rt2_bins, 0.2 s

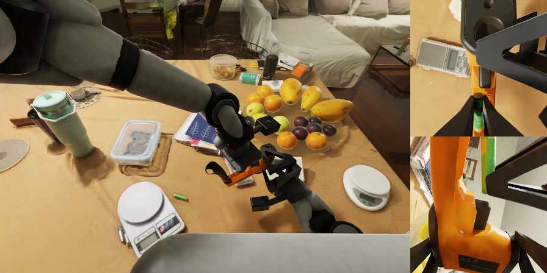R 407 -99 155, 87 49 1, -13 21 97, 72. L 387 -43 158, 18 -34 -92, -88 -48 1, 9. Base. Camera 63 59 591, 70 1 -71, 1 -100 0

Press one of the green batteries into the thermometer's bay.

0 128 128 128 128 128 128 165 126 129 124 129 127 128 255 128 128 128
